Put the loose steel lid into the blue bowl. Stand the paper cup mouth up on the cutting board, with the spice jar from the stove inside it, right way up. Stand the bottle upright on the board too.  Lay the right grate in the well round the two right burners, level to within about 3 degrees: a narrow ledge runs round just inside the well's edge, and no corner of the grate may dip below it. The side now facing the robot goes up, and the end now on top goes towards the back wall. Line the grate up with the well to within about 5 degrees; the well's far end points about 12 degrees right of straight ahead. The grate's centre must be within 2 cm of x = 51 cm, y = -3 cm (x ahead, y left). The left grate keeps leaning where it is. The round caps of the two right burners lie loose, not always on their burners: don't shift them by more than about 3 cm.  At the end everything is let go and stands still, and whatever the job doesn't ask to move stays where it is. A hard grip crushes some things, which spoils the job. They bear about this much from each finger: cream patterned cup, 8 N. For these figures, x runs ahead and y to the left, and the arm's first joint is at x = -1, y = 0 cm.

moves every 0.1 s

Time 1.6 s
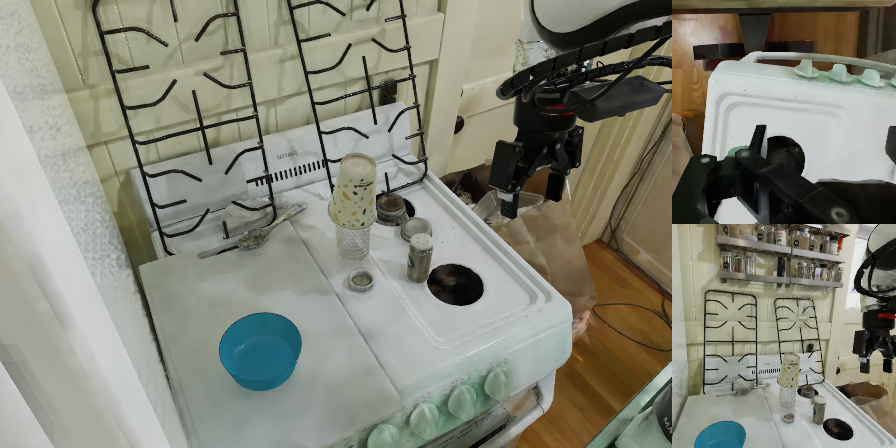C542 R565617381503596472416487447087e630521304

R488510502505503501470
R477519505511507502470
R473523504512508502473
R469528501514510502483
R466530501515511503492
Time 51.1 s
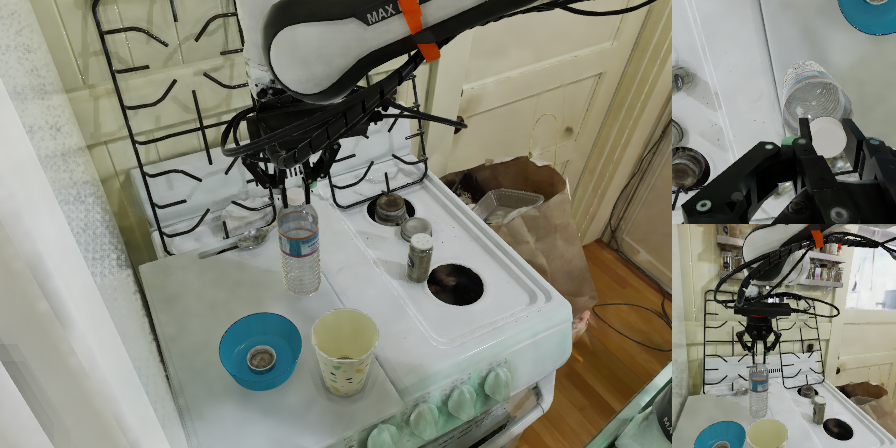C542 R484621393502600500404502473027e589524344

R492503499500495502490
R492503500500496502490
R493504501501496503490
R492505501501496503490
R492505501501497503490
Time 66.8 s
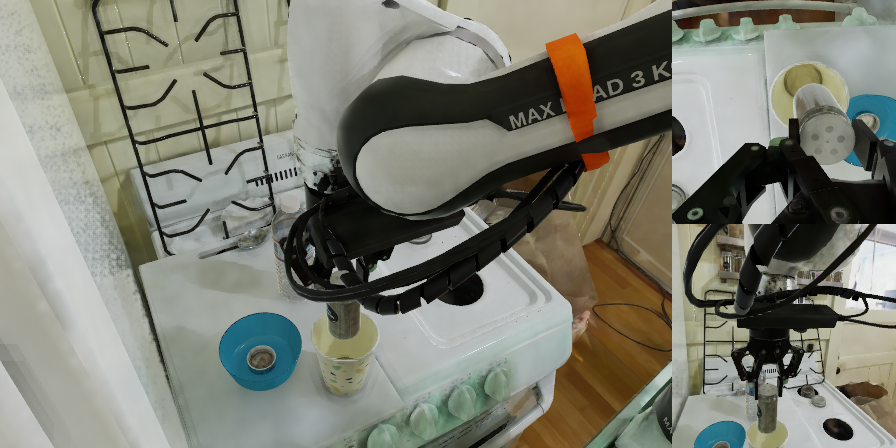C542 R501620350502600499408502461042e608518310

R501541502
R499545503
R498546504
R498543505502500502490
R498538505503500502490
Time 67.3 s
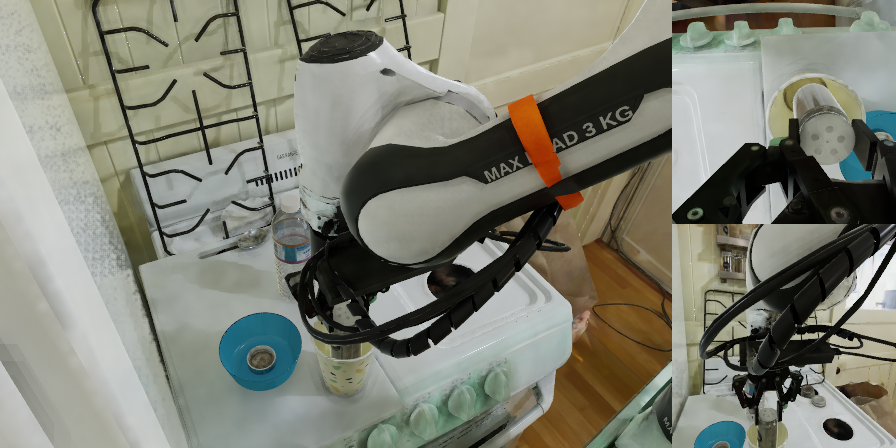C542 R502634349502600497408501460042e604518315

R499533505503501502490
R499523504504501502490
R499519503504501501490
R499517503504501501490
R499516503504501502490
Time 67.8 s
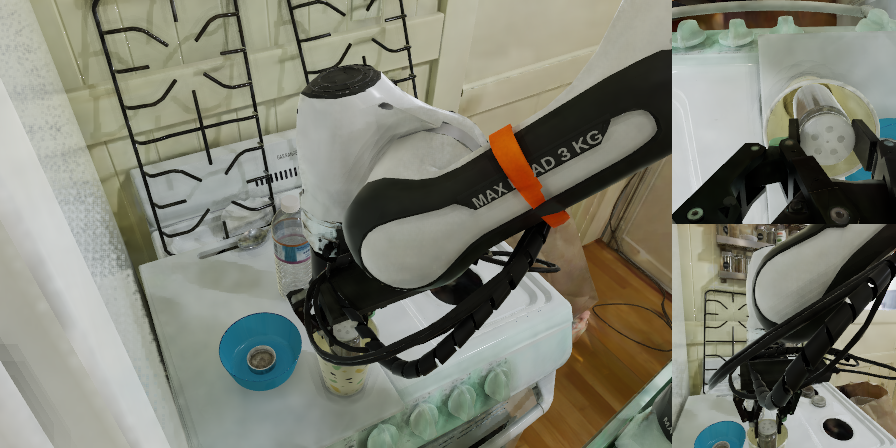C542 R502641350502600497408500460042e601518319

R499517504504501502490
R499516504504501502490
R500516504504501501490
R499516503504501501490
R499513503504501501490
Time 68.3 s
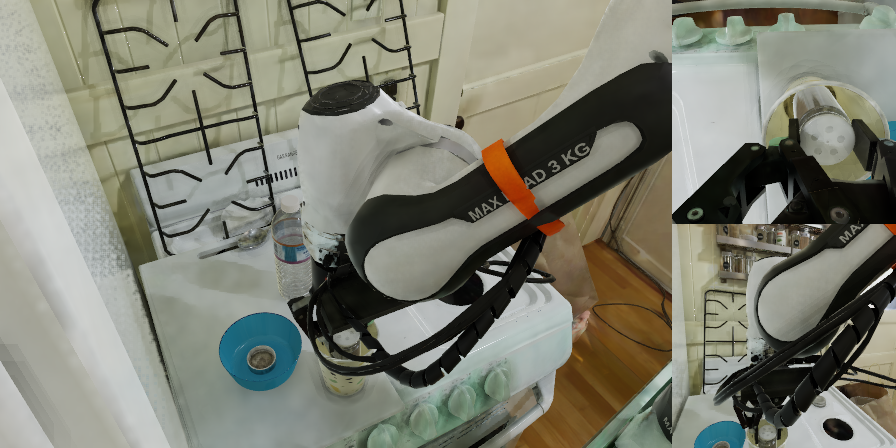C542 R502645350502600497408501460042e599519321

R499510502503501502490
R499508502503501502490
R500506502503501502490
R500505502504501502490
R500505502504501502490
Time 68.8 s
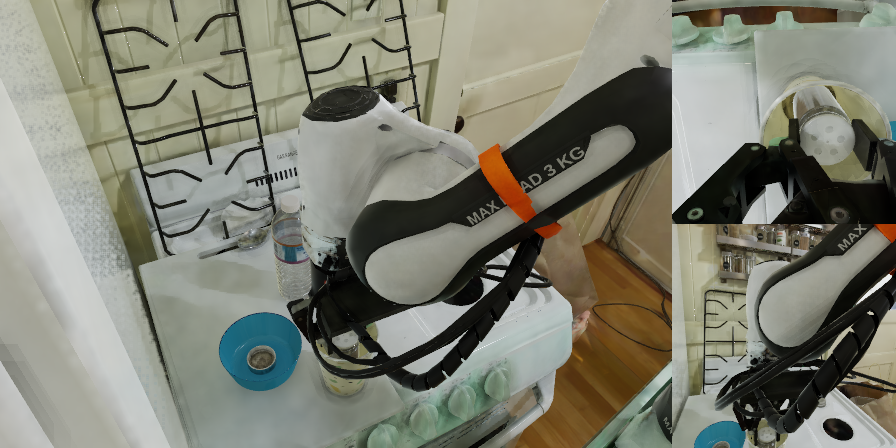C542 R501646350501600498408500461042e598519322

R501505501503501501490
R501503500
hold
hold
hold
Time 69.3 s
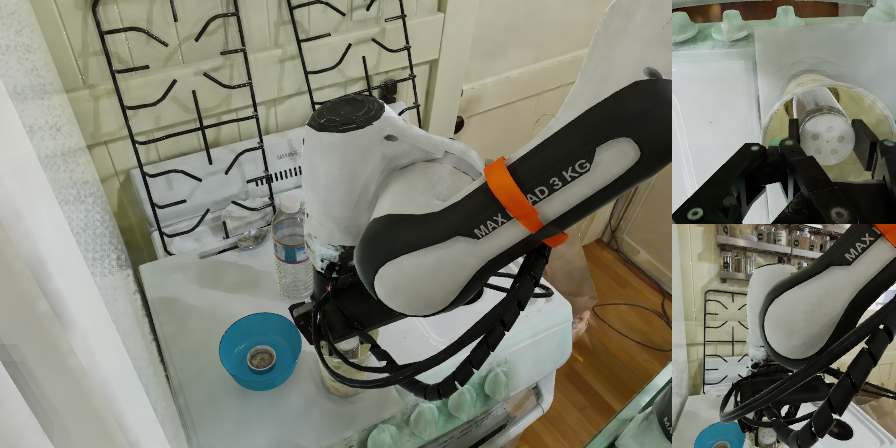C542 R501648351500600500408500461042e598519322

hold
hold
hold
hold
R500499501500500500514
R500499501500500500505
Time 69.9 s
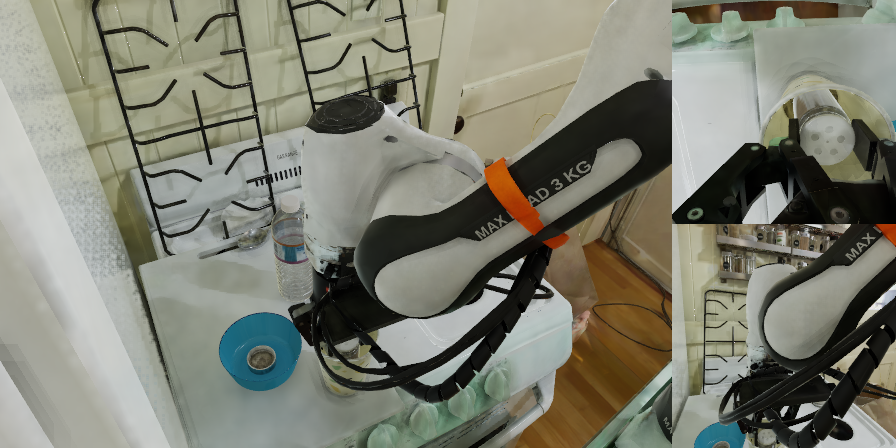C542 R501648350500600500408500461045e598519322

R500499501500500500505
hold
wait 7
R501492500
R501485500
R501477500
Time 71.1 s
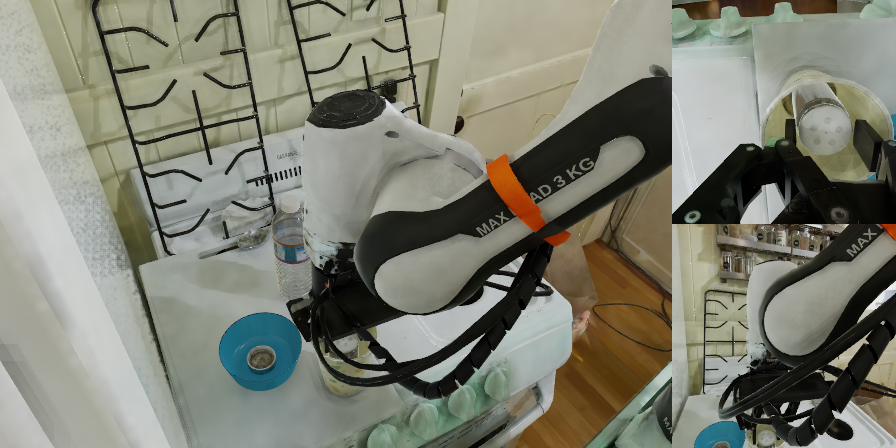C542 R501646351500600501408500462047e599519321

R503473498
R503464496
R504457494
R505445500499497499500
R507436506500496499500
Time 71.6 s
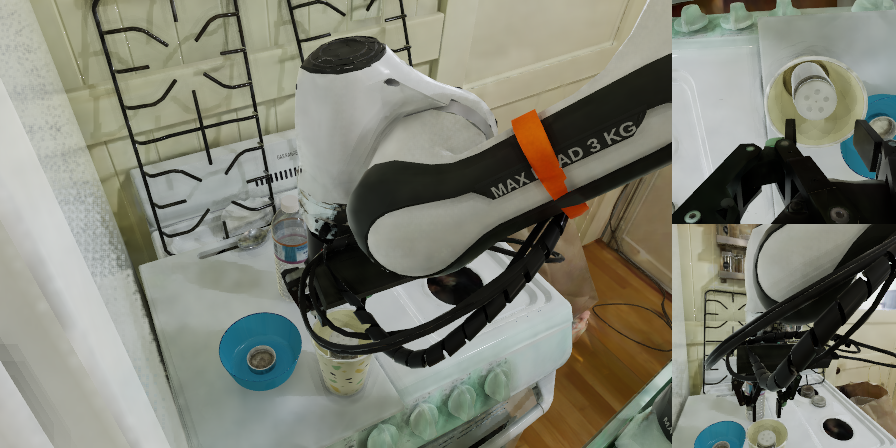C542 R500634352500600503407501462047e604518315

R509447519502493499500
R510462529504492499500
R512477536505490498500
R511491529504492497500
R511496533504491497500
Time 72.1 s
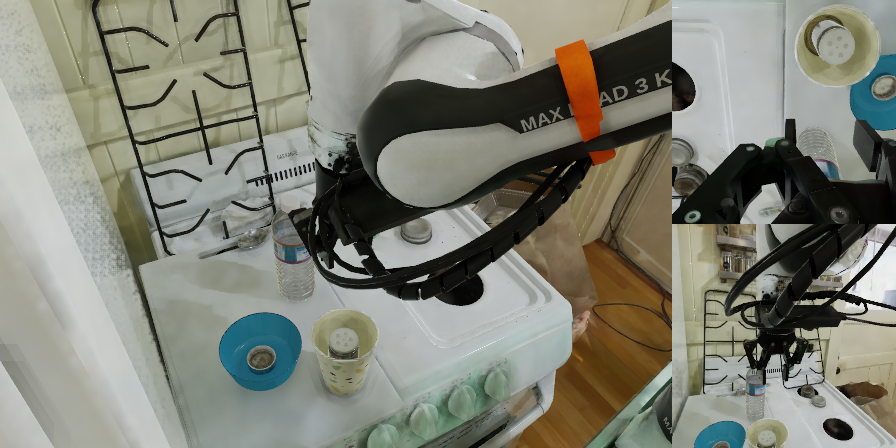C542 R502617364498599512410504456047e610518310

R510497537506490497500
R509496545508489497500
R506498537506491498500
R505498538506491499500
R504498541507490499500
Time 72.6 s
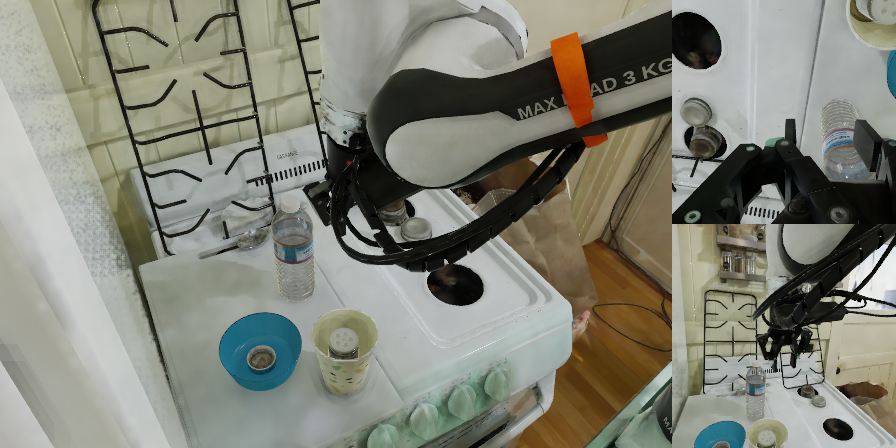C542 R506615377499598521415511449047e610518311

R505498547509488499500
R504501537506490499500
R504504537506490499500
R505505540507489499500
R506506546508488499500
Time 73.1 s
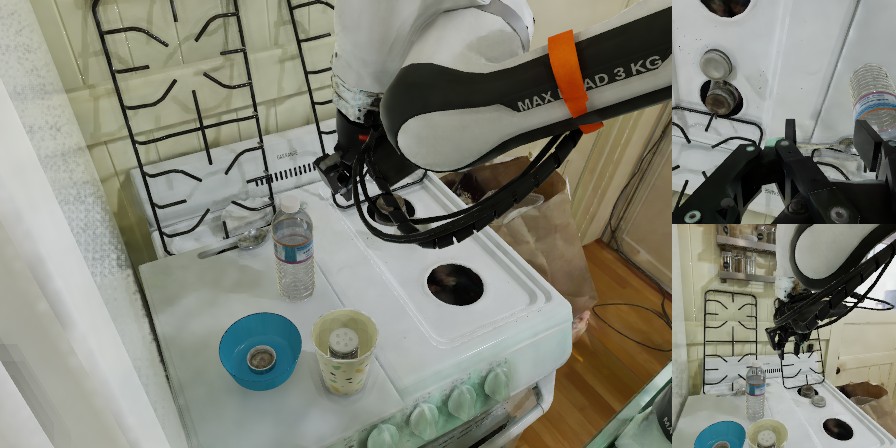C542 R508611392497594533420517442047e610518312

R505507537506491499500
R505508538506490499500
R505508541507489498500
R506508547508488498500
R505510537506491498500
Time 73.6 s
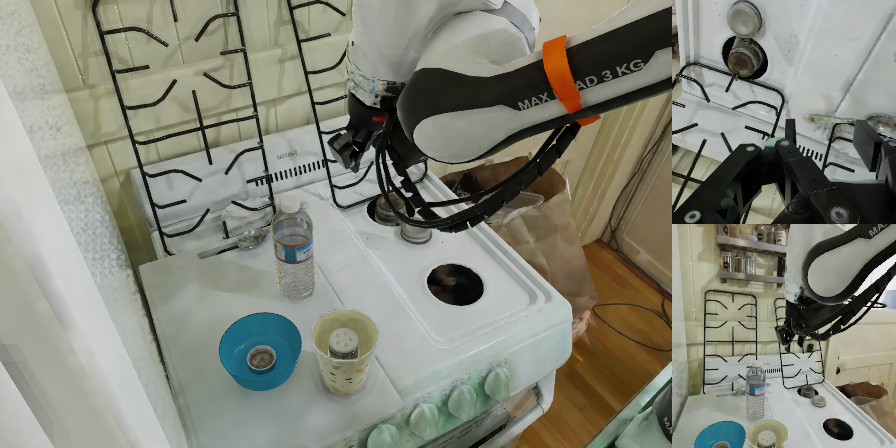C542 R510610408494590543426525437047e609518315

R505511538506490499500
R504511540507489499500
R506510546508488498500
R505511537505491498500
R505512538505491498500
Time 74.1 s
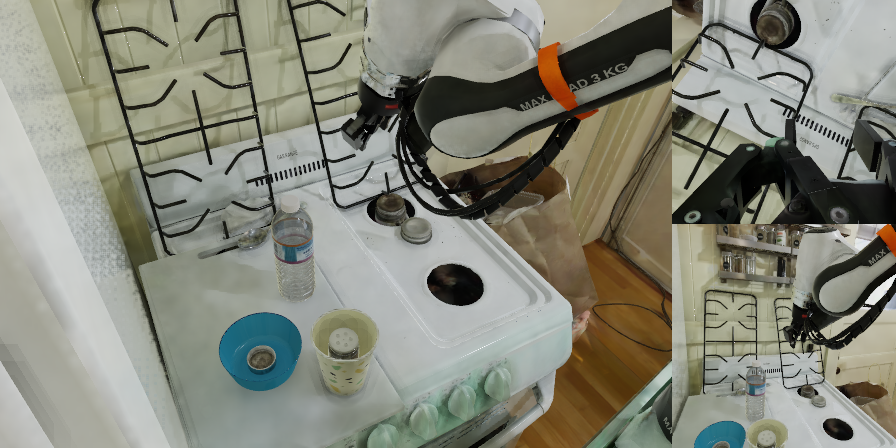C542 R512610421490586551432531434047e607517319

R504511541507489498500
R504510547508488499500
R503511538506490499500
R503512539506490499500
R502511542506490498500
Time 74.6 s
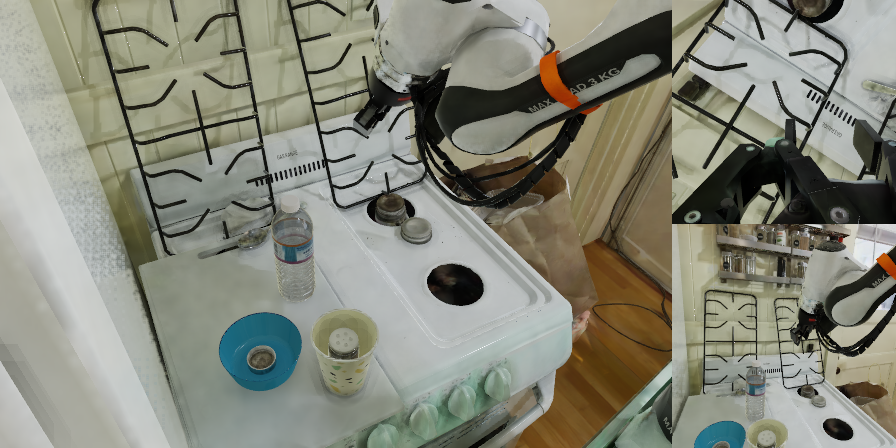C542 R515610435485580558439539431047e605518325

R502510548508489498500
R500510540505492499500
R500511541505492500500
R499511543506491501500
R500510547507491501500
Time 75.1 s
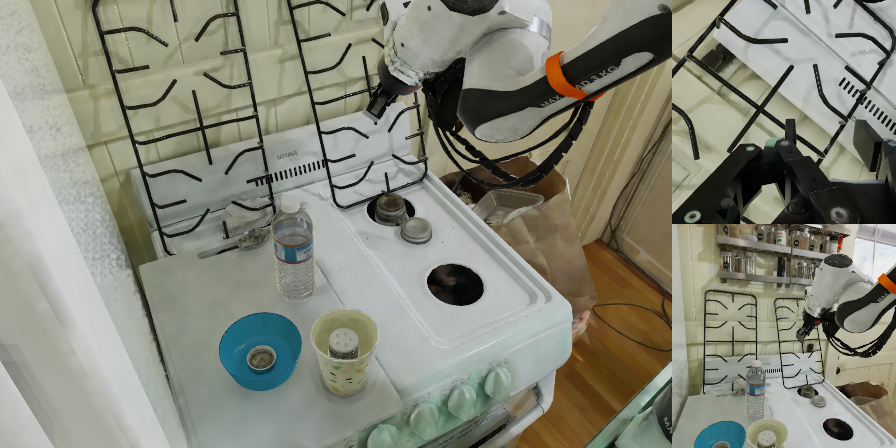C542 R517610449480573565448549430047e604518333

R500511540505493501500
R498512536504494501500
R496511531503494502500
R496510528503494502500
R497509526502495502500
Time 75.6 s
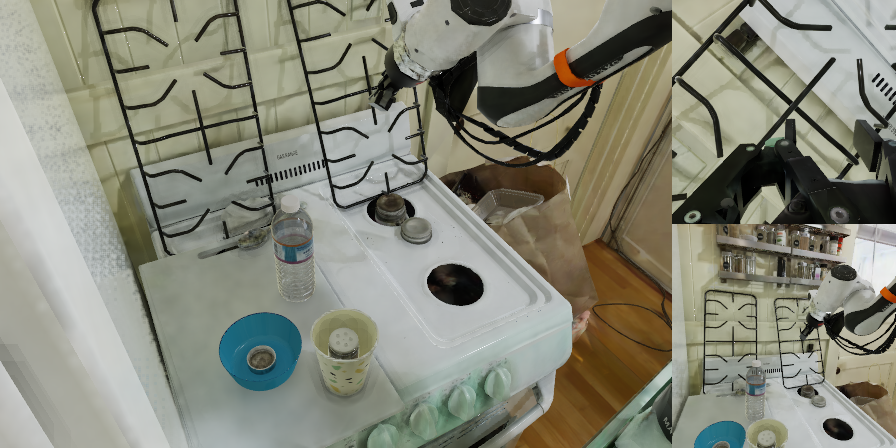C542 R519610462475567570455556430047e603520343

R497510523501496502500
R497510519501497502500
R497510516500497502500
R497510514500497502500
R497510514500497502500
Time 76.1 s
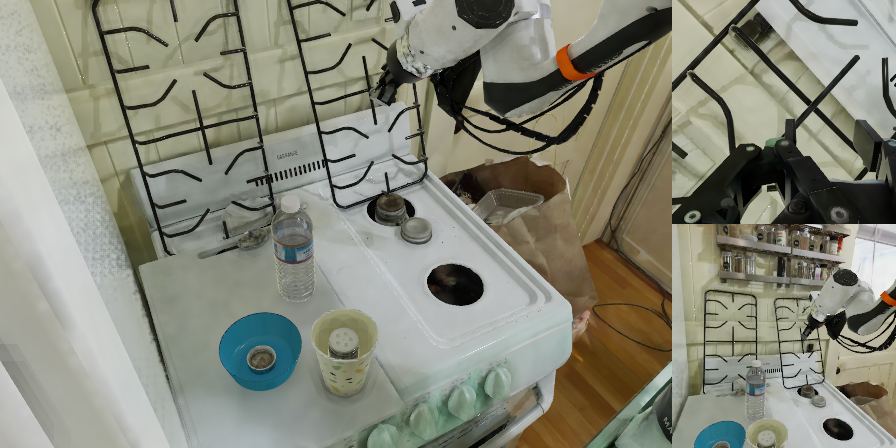C542 R519610468473564572457558431047e603522348

R498510514500497502500
R498510511
R498511508
R497511505
R497510504
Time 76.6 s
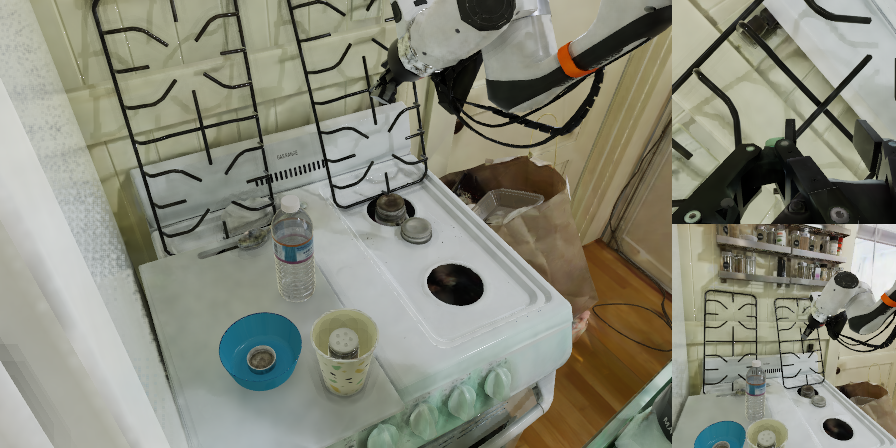C542 R519610470472563572458559432047e602522350

R498510503
R498510503
R498509503
R499507502
R498503501
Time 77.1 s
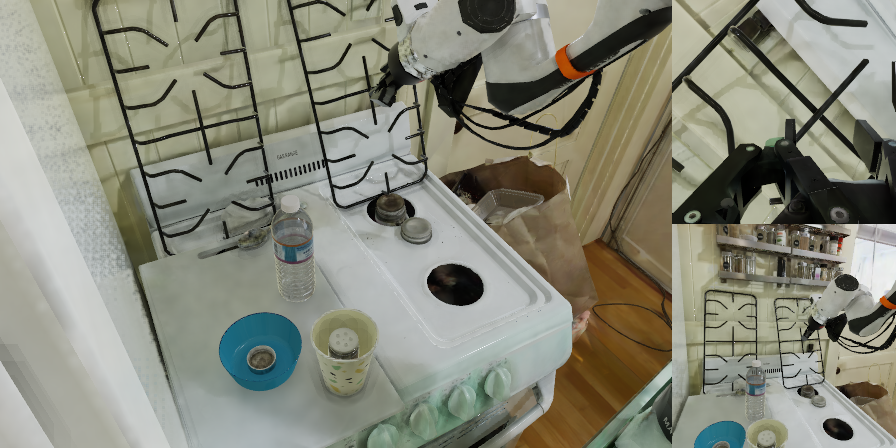C542 R519613471470564571457557430047e602523353

hold
R499498499
R500498498
hold
R501499499
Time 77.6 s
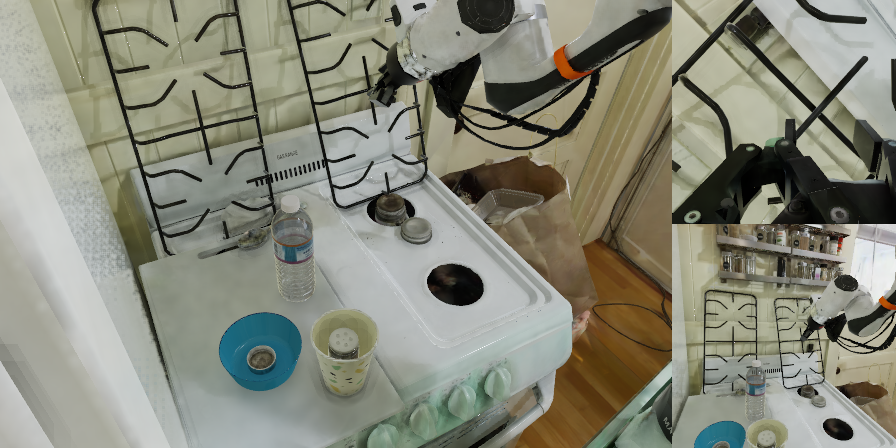C542 R518613471470564571457557430047e602523353

R502499499
R502499499
R502499499
R502499499
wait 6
R501501499
R501501499
R501501499
hold
hold
hold
hold
hold
R497508508500500499508
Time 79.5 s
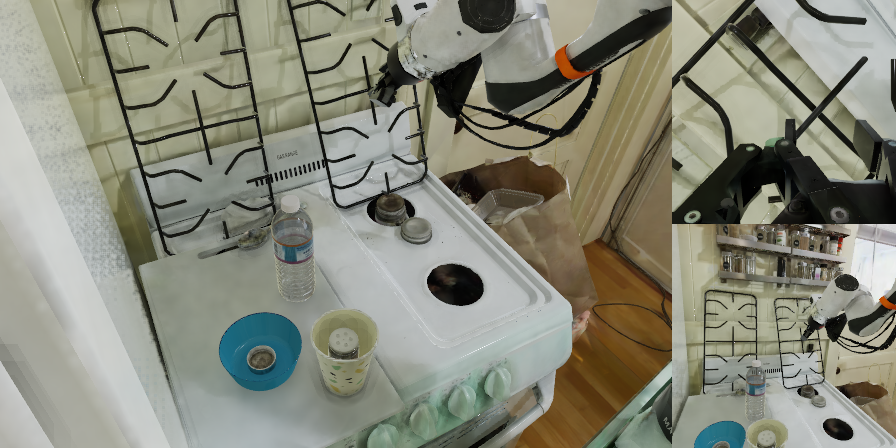C542 R519613471470564571458557430047e602523353

R495513514500500499508
R492518519500500499506
R490516518
R487515520
R486514520
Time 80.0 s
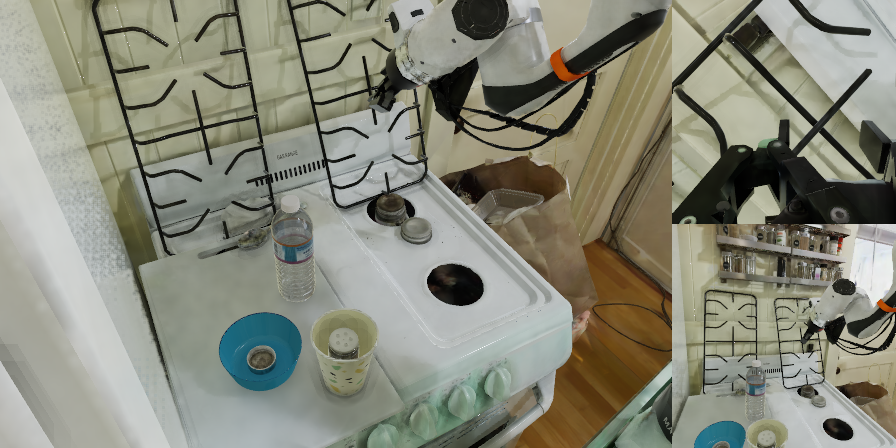C542 R519617474471565571458558430055e601525356

R486513520
R487512519500499502500
R487512517
R487512517
R488511516
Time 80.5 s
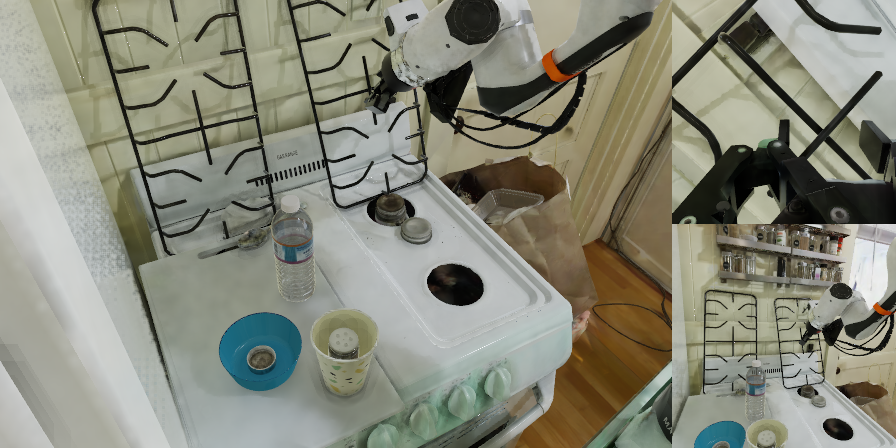C542 R517619477471564571458558430055e600527360

R488511515
R489509513
R490508511
R491506509
R491505508
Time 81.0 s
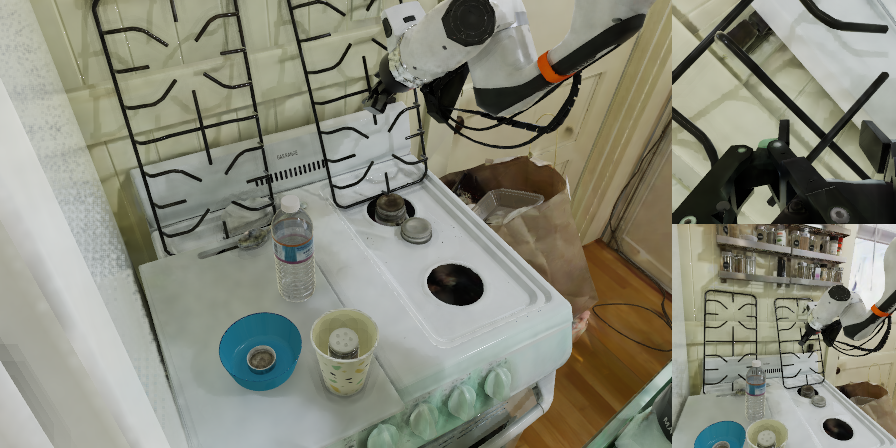C542 R517620479471564571458558430055e600528362

R492505507
R492505507
R493506506
R494505505
R497503503
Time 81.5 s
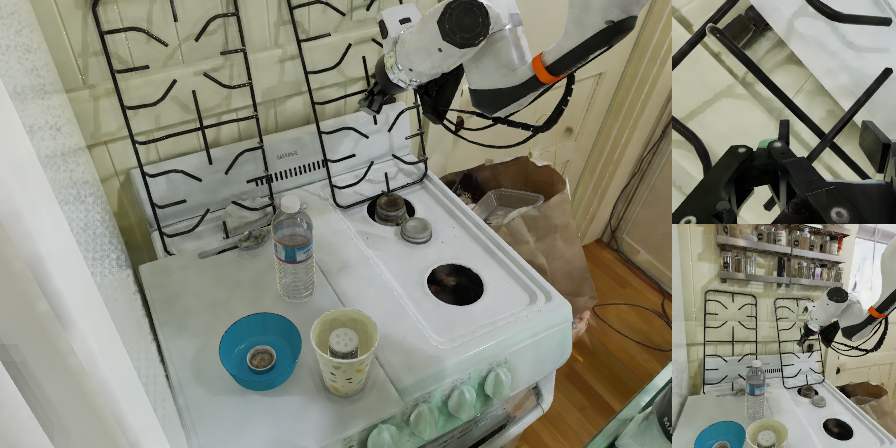C542 R515622480470564570458557430055e599530365

R499500502
hold
R502498499
R502499498
R502499498
R501499497
R501499497
R501499497
R501499497
R501499498
R501499498
R501499498
R501499498
R501499498
R501500498
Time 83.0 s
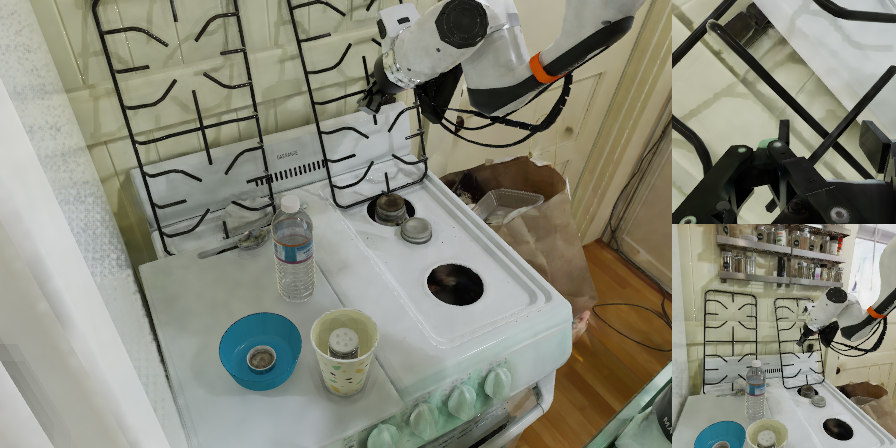C542 R514622481470564571458558430055e599530365

R501500498
hold
hold
hold
hold
hold
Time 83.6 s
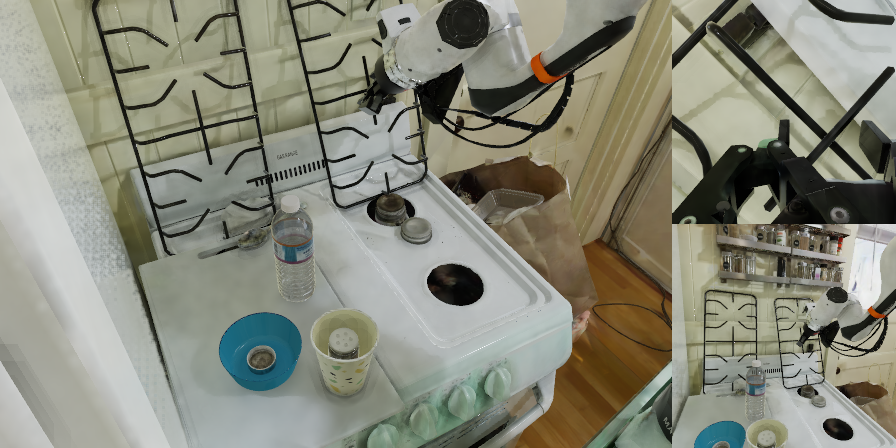C542 R515622480470564571458558430055e599530365

R500500500499500500460
R500500500499500500460
R500500500499500500460
R501501500500499499460
R501501501500499498467
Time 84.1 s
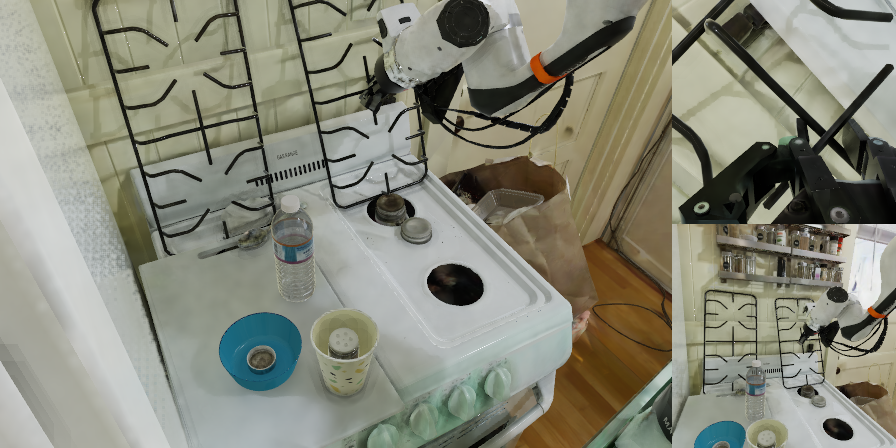C542 R514622480469564570457557429031e599530365

R501501501500499499469
R501501501500499499469
R501501501500499499469
hold
hold
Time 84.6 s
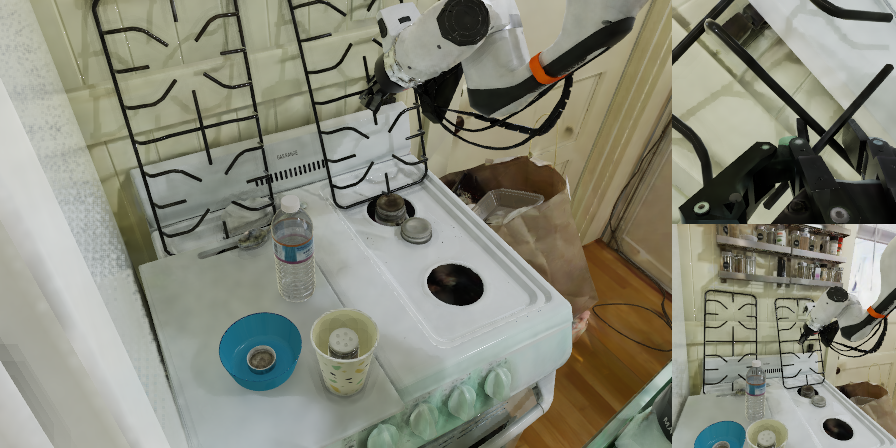C542 R514622480469565570458557429031e599530365

hold
hold
R502487499
R504473496
R509468486497501498490
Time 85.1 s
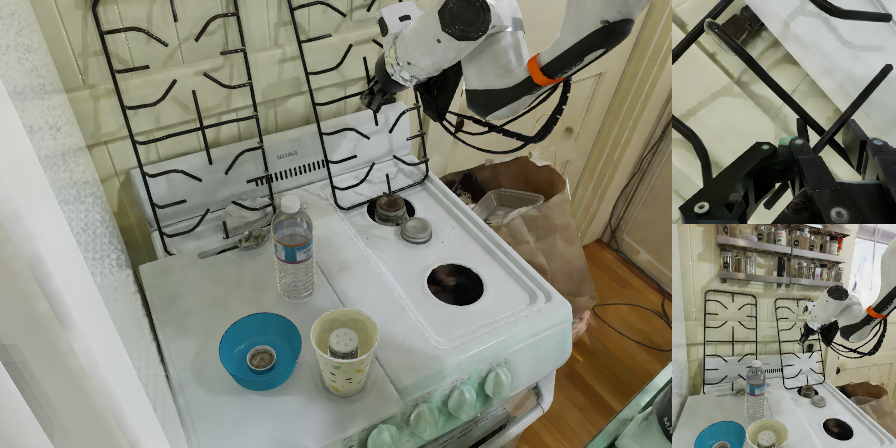C542 R515622479469567568459555427031e600529364

R514462477494501497490
R517467469491502496490
R514471471494502496490
R516479464492501494490
R513482468493501495490
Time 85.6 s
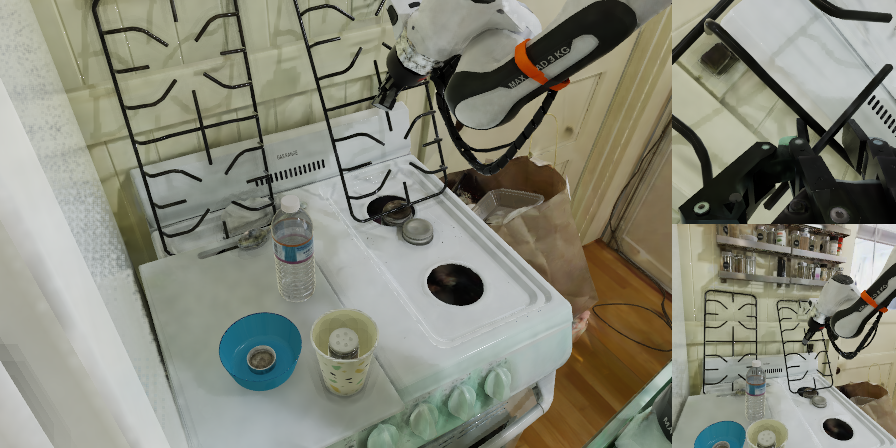C542 R521621470473578557462546419031e603524355

R515487466490502495490
R516488464488502494490
R513486470490502495490
R512488469489502494490
R511491469488502493490
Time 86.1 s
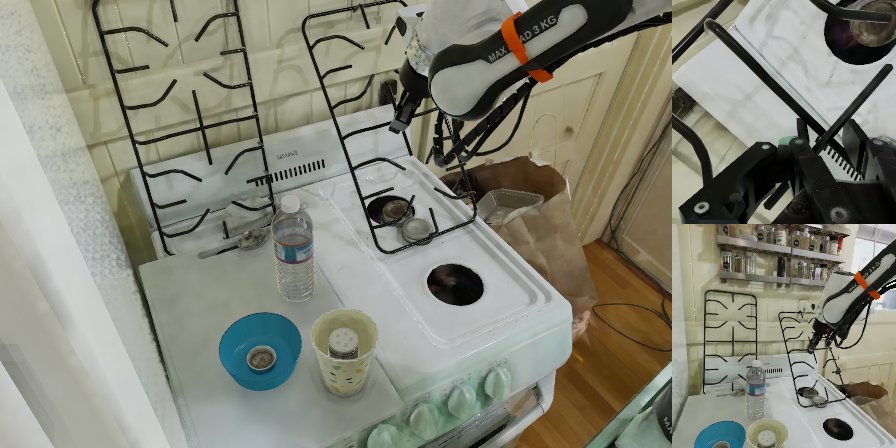C542 R528627457480590539466531411031e603521347

R508489475491502494490
R507492476490502494490
R507496476488502493490
R504494481490502495490
R503497482489502494490
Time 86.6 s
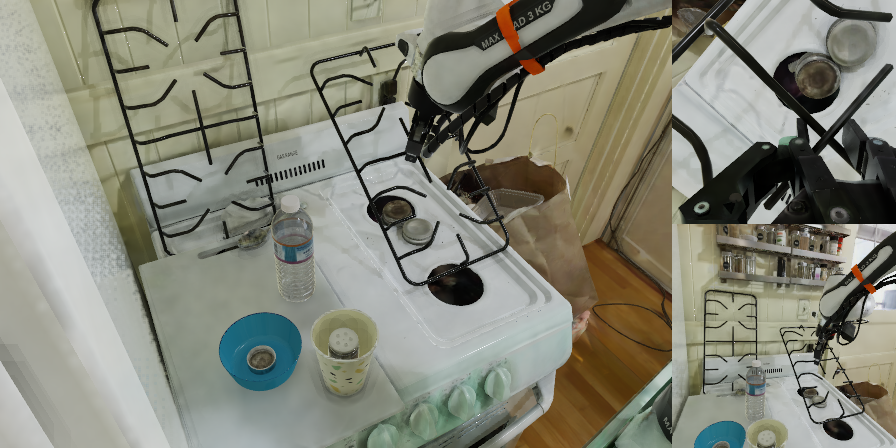C542 R535636445490597521468517407031e603521345

R501502483488502494490
R498500487489502495490
R495505489488502495490
R494509490486502494490
R492506494488502495490
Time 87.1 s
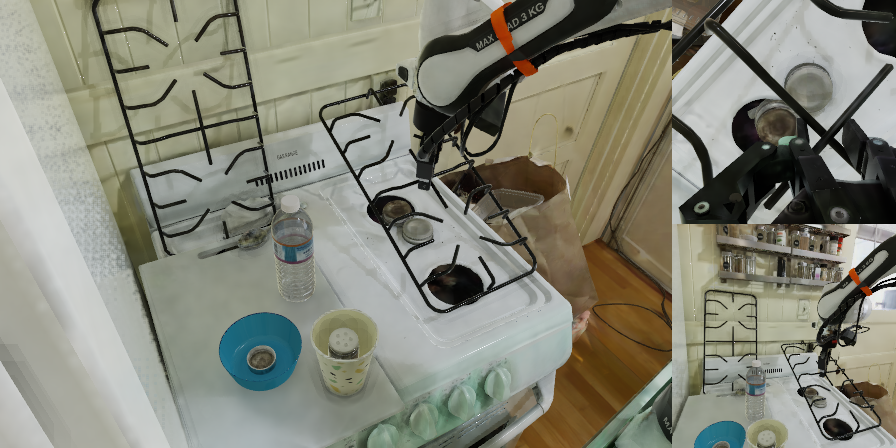C542 R540644436499600504469504405031e603522349

R492511496487502494490
R492512498488502493490
R493512499488502492490
R491504505493503494490
R491501507495503494490e490512520
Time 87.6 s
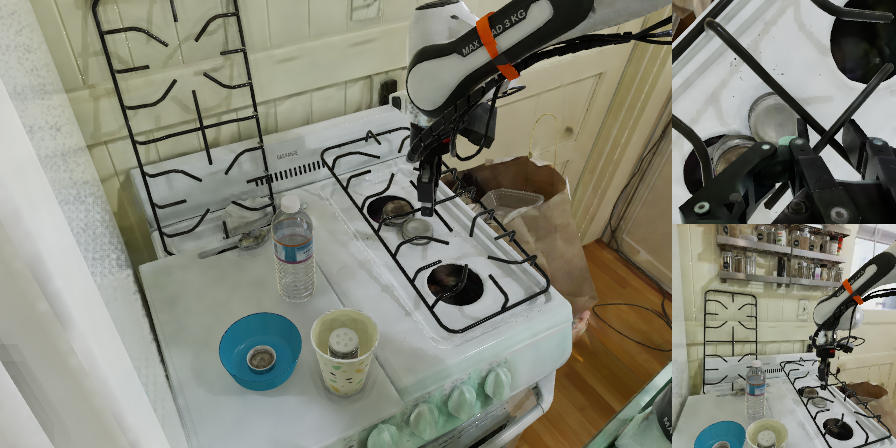C542 R541656428505599484471486405031e603527361

R492498509496504494490e489510516
R494496507497504493490
R493495506497503494490
R493493507498503494490
R494492508498504494490
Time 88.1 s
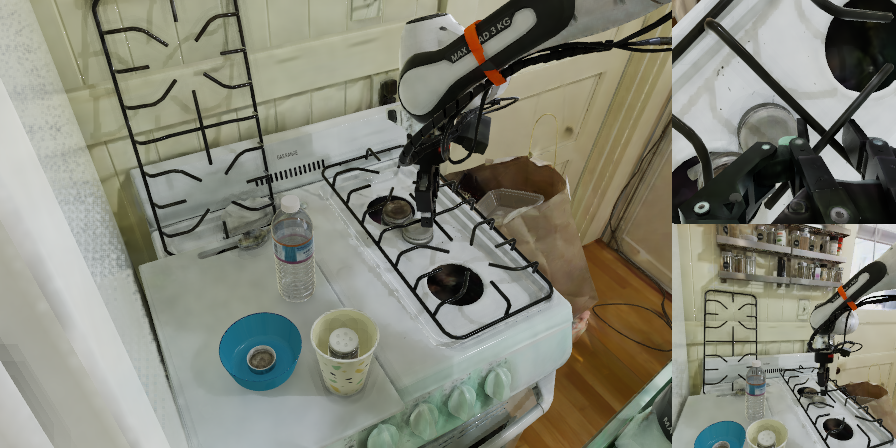C542 R542661427509597476470480407031e601530366

R494492508499504494490
R495492508499504494490
R495492508499503494490
R495490509500503494490
R494488510502503494490
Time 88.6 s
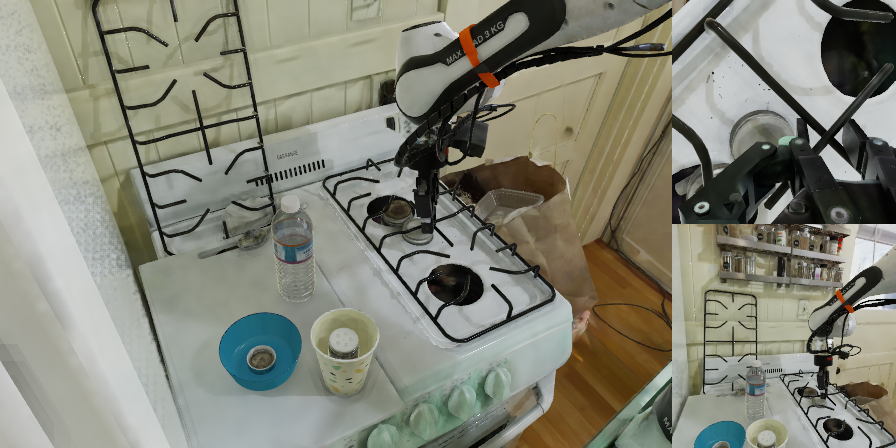C542 R542663425510595472470476408031e601532369

R494486511503503495490
R494484511503503495490
R495483511503504495490
R495483511503504495490
R495485510503504495490
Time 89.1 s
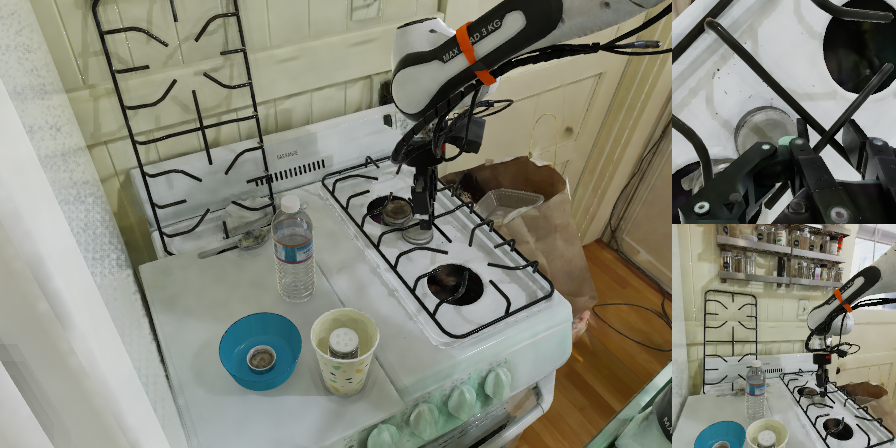C542 R541662427512595472469477408031e600533370

R497490506502503497490
R499495503501502498490
R502499500
R503501499
R503501499
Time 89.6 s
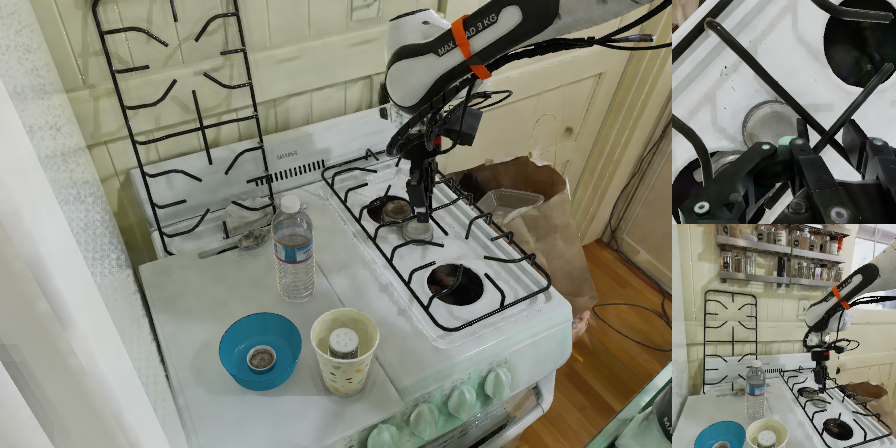C542 R540659429514595473466479408031e599533370

R501501499
hold
R500501498
R500501498
R499508498499500500490
R498515498498500500490
R498515499
R497517500
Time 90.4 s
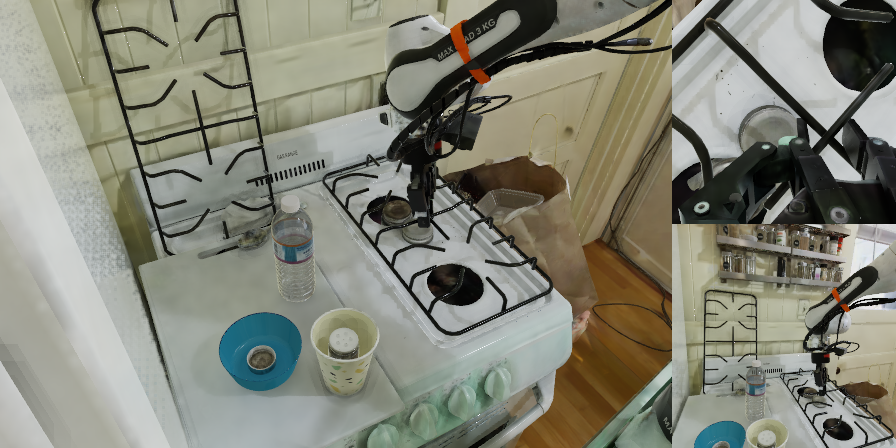C542 R541662427515595472466478409031e599534371

R497517503
R496515504500501501490
R494512506
R493511507
R493511507
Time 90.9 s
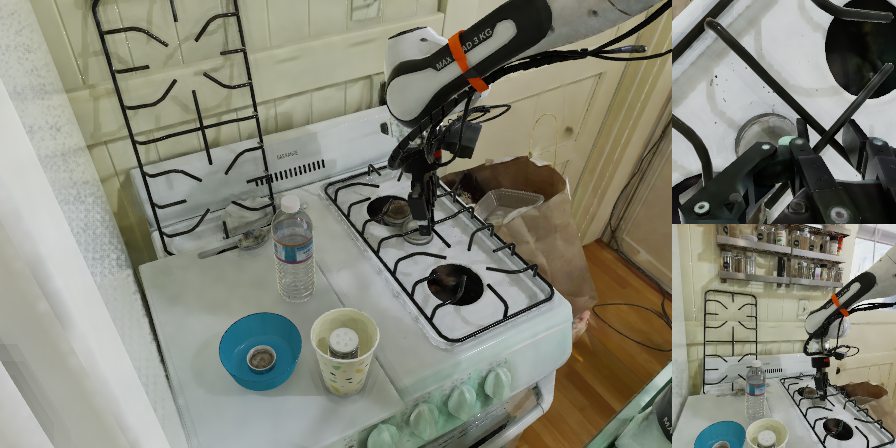C542 R542666427515594470466476409031e599536373

R493512507
R493513507
R493511506
R493508506
R493505506
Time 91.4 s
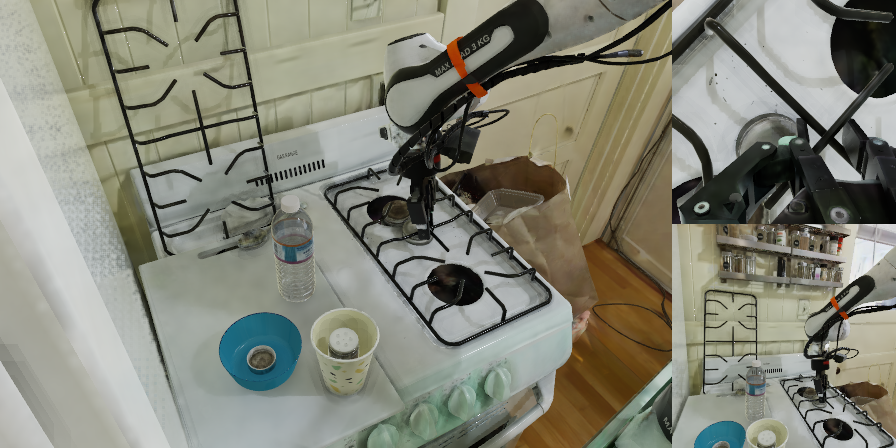C542 R542668427515594470466476409031e599537375

R494504506
R494504506
R495504505
R497503503
R498502502
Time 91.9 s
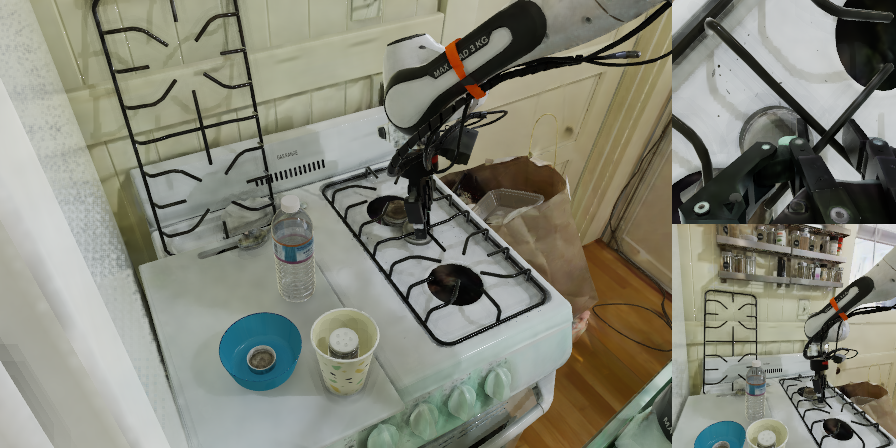C542 R540669428514595471466477409031e598537375

R499501502
hold
hold
hold
hold
R500501500500500500525
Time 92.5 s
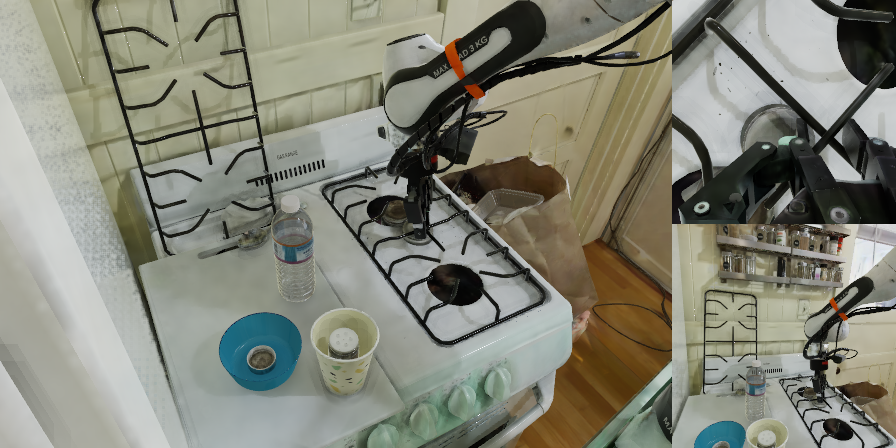C542 R540669428514595471465477409031e598538375

R500501500500500500525
R500501500500500500524
R502502497499499499517
R504504494499499499508
R504505493
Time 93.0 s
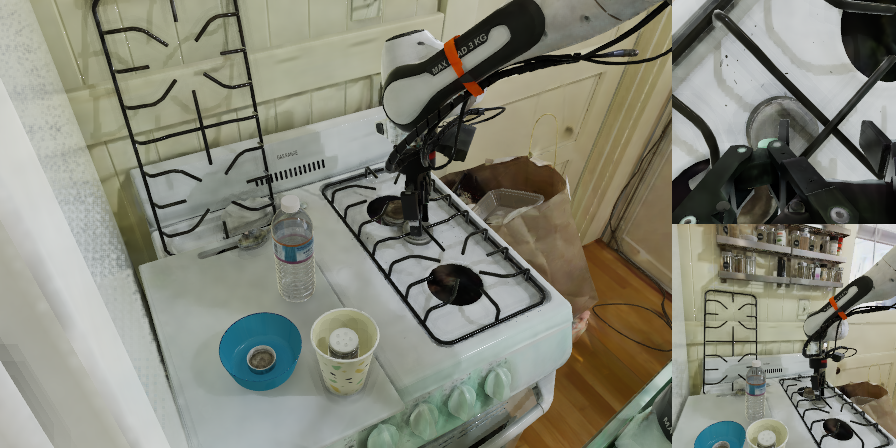C542 R539668430513595472466478409055e598538375

R504505493
R504504495
R503503497
R501501499
hold
